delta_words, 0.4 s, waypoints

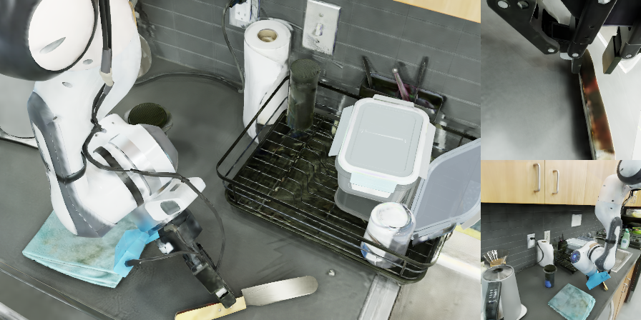R -24 889 472, 57 67 -48, 17 -67 -72, 28. Camera 918, 0 76 65, 100 0 0

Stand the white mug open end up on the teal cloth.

R left 13 up 14 away 16 close 1
